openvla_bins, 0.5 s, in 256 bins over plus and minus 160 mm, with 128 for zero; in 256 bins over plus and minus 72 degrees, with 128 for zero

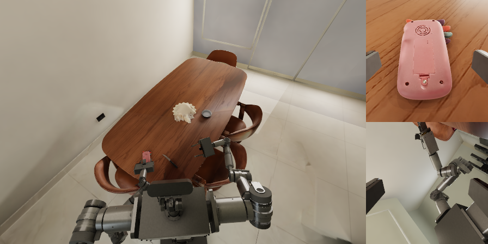R 92 240 1244, -95 27 -18, 29 95 -12, 79. L -324 337 1322, -14 -27 95, 99 -13 10, 80. Camera 1295, -3 -62 -78

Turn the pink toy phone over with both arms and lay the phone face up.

128 128 128 128 128 128 255 126 131 132 130 128 125 255
